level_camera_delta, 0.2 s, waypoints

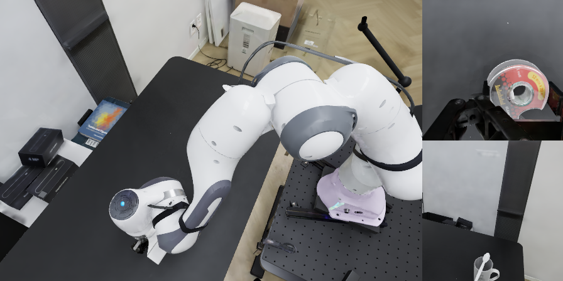R -189 906 167, 2 100 -1, -54 0 -84, 66. Camera 944, 0 86 51, 100 0 0

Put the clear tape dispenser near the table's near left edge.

R528491475501502501460
